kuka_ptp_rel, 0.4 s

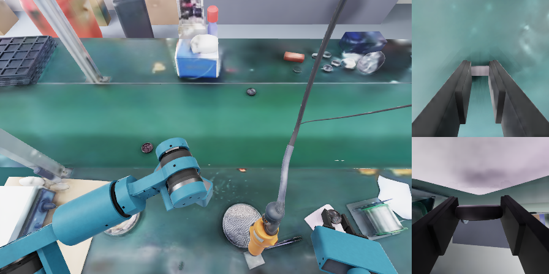R joints 82 -111 73 109 -48 -54 29, 415 -369 32, 80 -22 -56, 27 96 0, 39. L joints -129 -110 153 -66 -26 100 -39, 480 34 12, 0 0 -100, -46 -89 0, 16. Camera 324 -31 617, 51 2 -86, 1 -100 -2

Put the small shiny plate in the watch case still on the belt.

R: PTP_REL {A1 0.29, A2 4.96, A3 -4.03, A4 -0.82, A5 -0.09, A6 -2.43, A7 5.98}
R: GRIP(28.2)
L: GRIP(13.1)
